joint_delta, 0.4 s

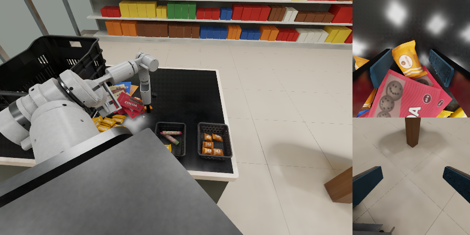R joints -98 76 100 -96 26 44 -15, 518 -413 -64, 73 3 -68, 4 -100 0, 94. L joints -106 -42 97 -75 -47 91 38, 371 742 17, -1 0 -100, -52 -85 0, 55. Torso joints 254. Base. Head 52 46. Camera 38 42 711, 43 55 -72, 79 -62 0

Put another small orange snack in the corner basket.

L502493490503509504460494 B500500499
